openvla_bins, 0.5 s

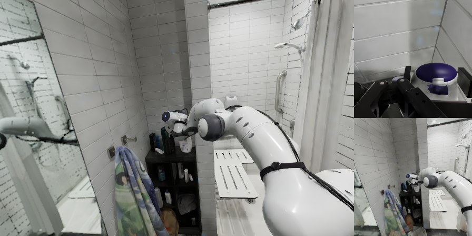R 61 92 1193, 38 30 88, 91 2 -41, 62. Camera 757, -11 -96 -26

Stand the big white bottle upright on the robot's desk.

116 134 72 129 147 133 65
